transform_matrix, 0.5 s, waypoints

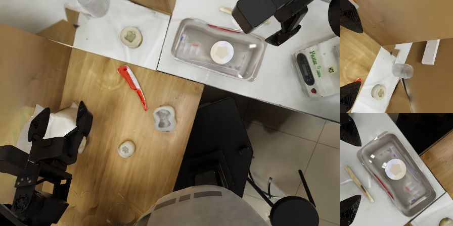R 381 -289 151, -4 17 -98, 96 27 1, 92. L 367 221 197, 79 -13 -60, -17 -99 -1, 92. Camera 281 -103 700, -6 15 -99, -35 -93 -12
right matrix: -0.264 0.964 -0.036 0.381 0.948 0.266 0.172 -0.289 0.176 0.011 -0.984 0.151; gripper: 0.092
left matrix: 0.594 -0.168 0.787 0.367 -0.106 -0.986 -0.130 0.221 0.798 -0.006 -0.603 0.197; gripper: 0.092

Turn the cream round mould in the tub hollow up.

right matrix: -0.759 0.651 -0.008 0.382 0.651 0.759 0.006 -0.221 0.010 -0.001 -1.000 0.126
